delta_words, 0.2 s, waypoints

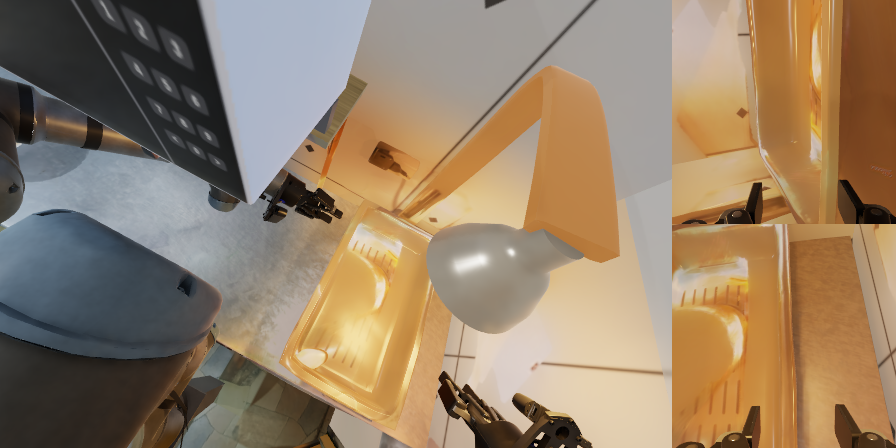R 384 489 -30, 16 80 58, 90 12 -42, 54. L 150 556 362, 92 32 -22, -27 93 24, 55. Camera 772, 23 83 51, 96 -27 0

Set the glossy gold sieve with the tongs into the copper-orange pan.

R right 1 up 2 near 1 tipaway 0 open 1 L left 8 down 2 away 11 tipnear 1 ccw 1 tipleft 1 close 1
